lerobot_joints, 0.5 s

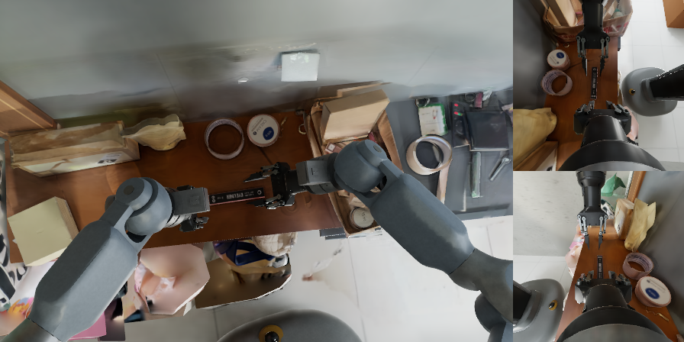R joints -21 48 -19 81 20 -19 -57, 515 -72 40, 12 72 -68, 98 -17 -1, 46. L joints -28 -61 76 -80 -32 32 56, 507 31 56, -4 -27 -96, -99 16 0, 36. Camera 392 -51 1363, 12 -4 -99, -31 -95 0
{"right_j1.pos": -21.1, "right_j2.pos": 47.6, "right_j3.pos": -19.3, "right_j4.pos": 81.0, "right_j5.pos": 19.9, "right_j6.pos": -18.9, "right_j7.pos": -57.0, "right_grip.pos": 45, "left_j1.pos": -27.5, "left_j2.pos": -60.9, "left_j3.pos": 76.1, "left_j4.pos": -79.7, "left_j5.pos": -32.5, "left_j6.pos": 32.3, "left_j7.pos": 56.1, "left_grip.pos": 35}

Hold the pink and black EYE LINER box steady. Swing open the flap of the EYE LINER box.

{"right_j1.pos": -21.2, "right_j2.pos": 48.7, "right_j3.pos": -19.8, "right_j4.pos": 80.5, "right_j5.pos": 19.2, "right_j6.pos": -18.7, "right_j7.pos": -55.8, "right_grip.pos": 40, "left_j1.pos": -27.8, "left_j2.pos": -61.8, "left_j3.pos": 76.6, "left_j4.pos": -78.7, "left_j5.pos": -32.1, "left_j6.pos": 31.7, "left_j7.pos": 56.6, "left_grip.pos": 35}
